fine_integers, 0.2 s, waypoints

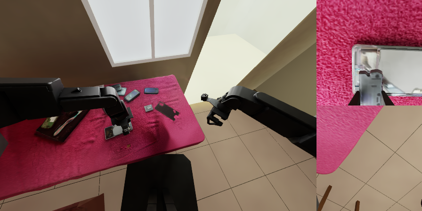R 436 -273 112, 0 0 -100, 79 -61 0, 99. L 424 203 47, -1 1 -100, -43 90 1, 20. Base. Camera 220 24 563, 53 -1 -85, 0 -100 1
43647,-27327,11236,-28190,-13780,-45,9936,42394,20334,4716,6900,-30622,-188,1986,0,0,0

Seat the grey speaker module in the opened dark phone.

43645,-27331,11246,-28197,-13788,-43,9936,41921,20534,4044,6410,-30669,-228,852,-3,3,6
